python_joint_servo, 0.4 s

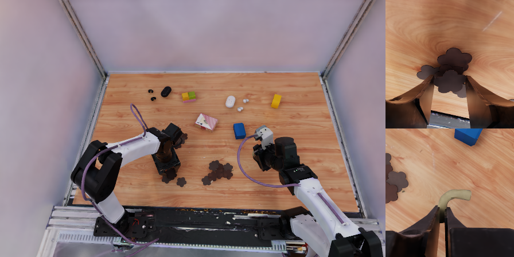R joints 14 53 25 -12 -16 -13, 252 -207 94, 66 43 -62, 56 -83 1, 9. L joints -34 99 58 -46 -5 -60, 219 135 24, 8 4 -100, 43 -90 -1, 40. Camera -144 -19 973, 51 6 -86, 2 -100 -5
right.servo_j([0.242, 0.926, 0.443, -0.210, -0.275, -0.228])
right.gripper.move(0.009)
left.servo_j([-0.597, 1.726, 1.004, -0.802, -0.087, -1.044])
left.gripper.move(0.040)

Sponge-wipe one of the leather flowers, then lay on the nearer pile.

right.servo_j([0.239, 0.927, 0.445, -0.202, -0.276, -0.226])
right.gripper.move(0.000)
left.servo_j([-0.597, 1.724, 1.001, -0.805, -0.086, -1.045])
left.gripper.move(0.027)
